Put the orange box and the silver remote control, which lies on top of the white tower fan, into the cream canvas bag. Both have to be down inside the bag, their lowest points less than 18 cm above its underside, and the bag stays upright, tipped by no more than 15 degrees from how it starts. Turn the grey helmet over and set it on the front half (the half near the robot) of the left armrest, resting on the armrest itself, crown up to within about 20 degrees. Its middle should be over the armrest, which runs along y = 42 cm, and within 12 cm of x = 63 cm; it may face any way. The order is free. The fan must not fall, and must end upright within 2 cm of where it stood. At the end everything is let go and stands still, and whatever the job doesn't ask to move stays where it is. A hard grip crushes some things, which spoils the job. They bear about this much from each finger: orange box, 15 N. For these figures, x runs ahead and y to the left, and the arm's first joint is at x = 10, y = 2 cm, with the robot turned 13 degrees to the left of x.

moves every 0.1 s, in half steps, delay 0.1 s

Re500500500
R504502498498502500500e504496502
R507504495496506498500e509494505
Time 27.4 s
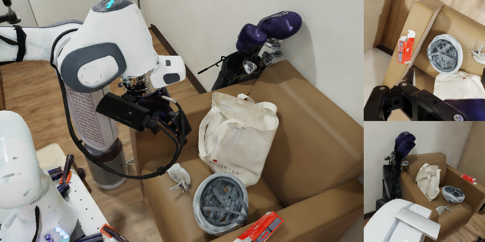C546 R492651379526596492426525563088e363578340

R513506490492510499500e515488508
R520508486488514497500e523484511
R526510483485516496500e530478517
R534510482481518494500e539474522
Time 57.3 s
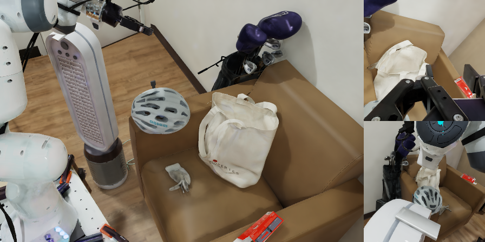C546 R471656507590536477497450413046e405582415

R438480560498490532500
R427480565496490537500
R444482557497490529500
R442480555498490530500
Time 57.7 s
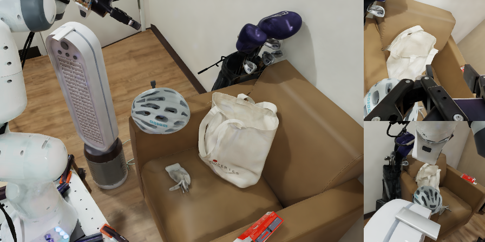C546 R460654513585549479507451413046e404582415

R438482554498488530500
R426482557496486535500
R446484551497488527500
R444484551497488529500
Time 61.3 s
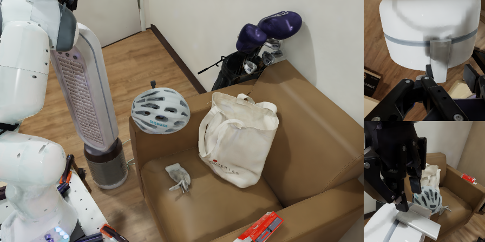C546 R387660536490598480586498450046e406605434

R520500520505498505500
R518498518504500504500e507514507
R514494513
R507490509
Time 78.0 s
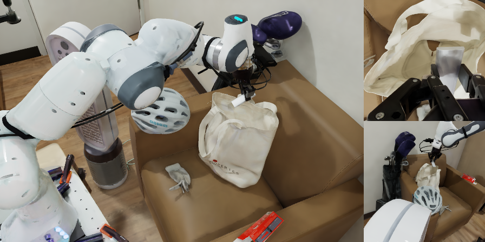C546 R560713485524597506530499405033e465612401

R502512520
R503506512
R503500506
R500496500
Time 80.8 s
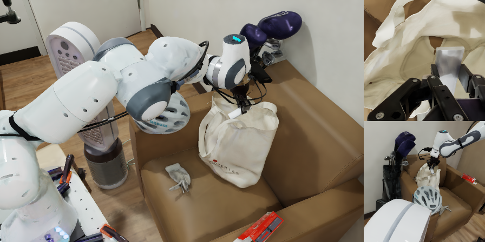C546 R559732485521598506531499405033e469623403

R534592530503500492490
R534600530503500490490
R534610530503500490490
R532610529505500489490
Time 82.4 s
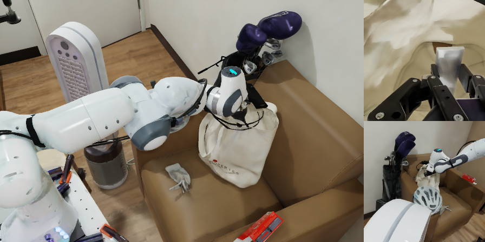C546 R563765487525597507530499405033e468657409

R507526511
R505520509
R505514509
R503512510
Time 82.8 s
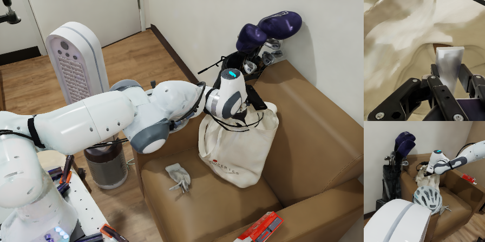C546 R564767488525596507530499405033e467660409

R503512510
R505510509
R513500509
R521488506
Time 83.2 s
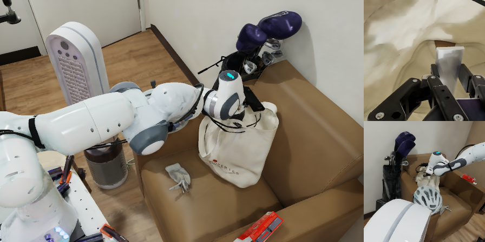C546 R561771488525597506531498405033e466663410

R522480501
R516482500
R506488499
R500496500
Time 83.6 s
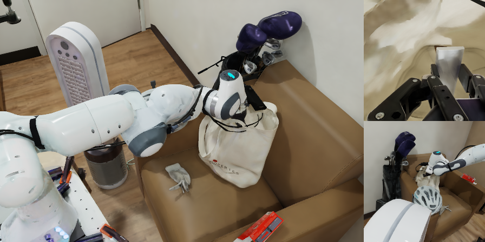C546 R564769489527596507531499405033e465665410

R496502498
R496502498
R496502498
hold
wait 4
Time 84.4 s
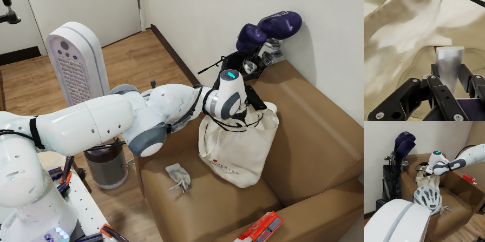C546 R564769489527596507531499405033e465665410

hold
R500496500500500502518
R500496500500500502518
R502496500500500500517
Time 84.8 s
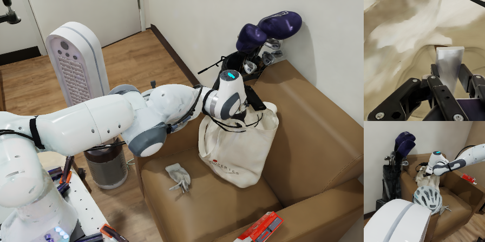C546 R564769489526596507531499405037e465665410

R502496500500500500508
R502496500
R502496500
hold
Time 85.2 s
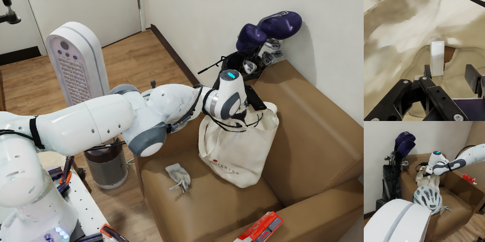C546 R564769489527596507530499405050e465665410

hold
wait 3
R498456498
R496412498500500504500
R492372497
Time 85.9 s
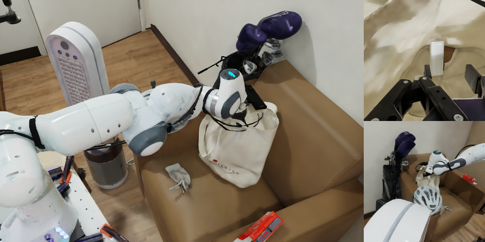C546 R564767489526596507531499405050e466662410

R487348493503502506500
R476342487501502506500
R468348482499502506500
R461354478499502506500
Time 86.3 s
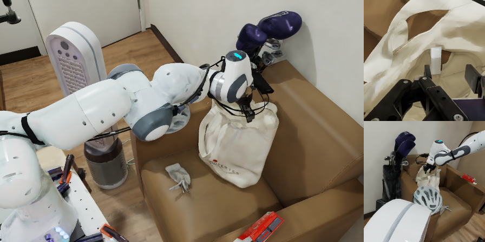C546 R566745490526596509532500405050e470643407

R457358479498504504500
R461404480
R468448484e499436470
R473486489e503468477
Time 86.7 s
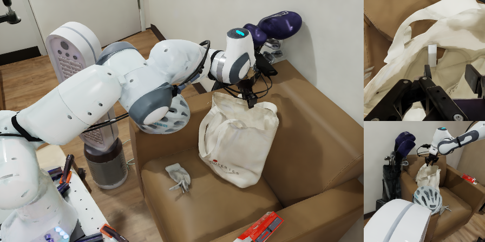C546 R564725489525597508532500405050e470625403

R483506494
R492510497
R496506500
R500500504
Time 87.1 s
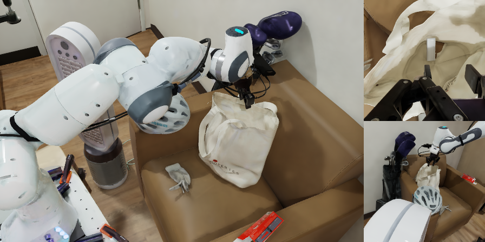C546 R561724487523597507531500405050e470622401

R503496506
R505496505
R504496504
R504498502
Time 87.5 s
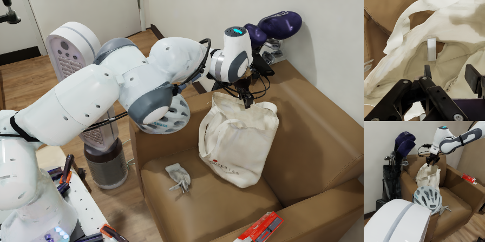C546 R561724487524597507530500405050e470622401

hold
hold
hold
hold
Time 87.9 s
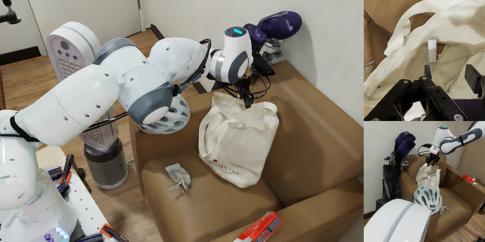C546 R561724487524597508530501405050e470622401

R501490472497514506510
R501482441495530511510
R498470418494544517507
R495460404494550519500
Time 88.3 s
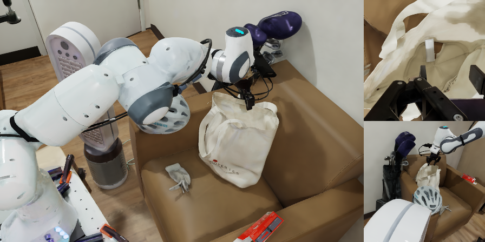C546 R562723484523597506522501403060e470621399

R489466425494538517500
R483464425496538517500
R477464424496542519500
R477472438498534516500
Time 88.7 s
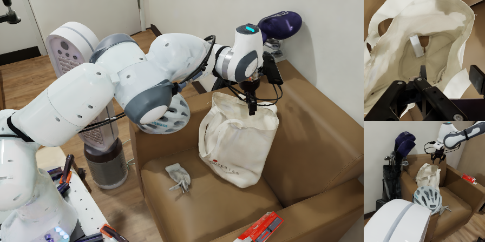C546 R563718472517599501501501400060e470615395

R478466432498536516500
R475464426500542516500
R477470438500534514500
R474466433500538516500
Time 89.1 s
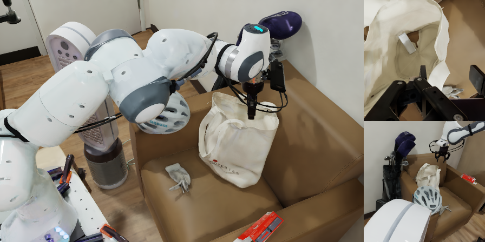C546 R562714462511599499482501402060e469609390

R469462425502542518500
R471468441502534516500
R470466435504536518500
R466464430504540520500
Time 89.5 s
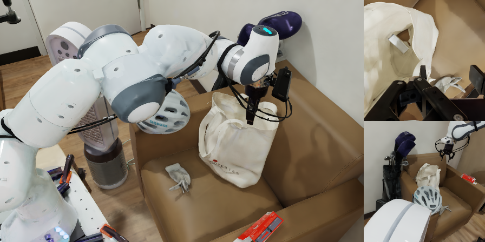C546 R560710452505600499464500407060e468603385

R470470447504532516500
R467468441506536515500e485462459
R463468438506540519500e481460454
R458468430511548523500
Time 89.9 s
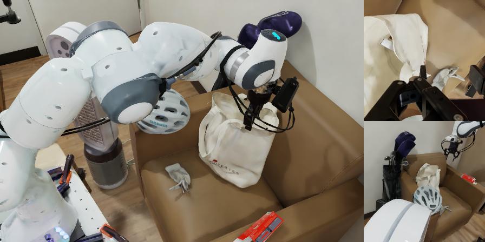C546 R557706442498600500447499415060e466598379

R457466424513550523500
R457470424513550523500
R455472429513550523500
R458476436515550522500
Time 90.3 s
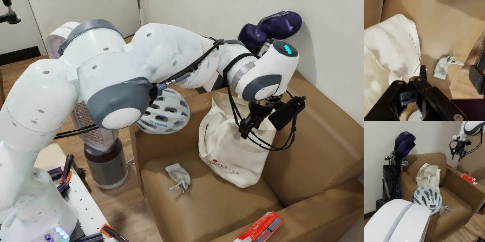C546 R553703429489599507427497432060e463593372

R461478440515550522500
R465482444517550522500
R470484447519550522500
R474490451519550522500
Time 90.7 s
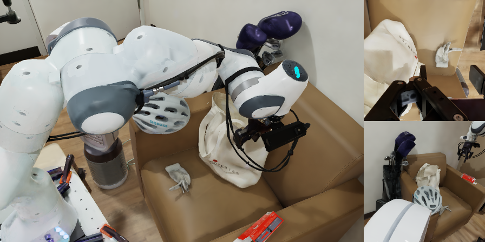C546 R548703417482597517412492454060e460588365

R481492454520550520500
R489496457520550520500
R497500458522550518500
R505504459522550516500
